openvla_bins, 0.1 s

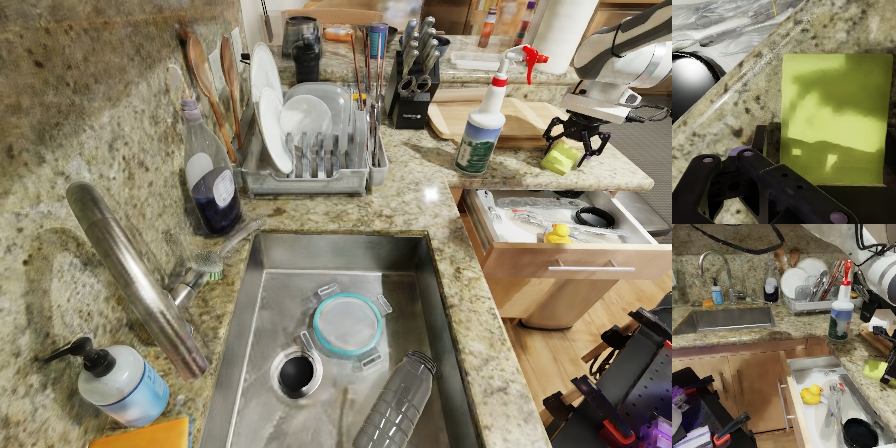R 644 -182 925, -12 80 59, -72 -48 50, 83. Camera 673, 1 -72 -69

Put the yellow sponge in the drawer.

128 128 128 128 128 128 228
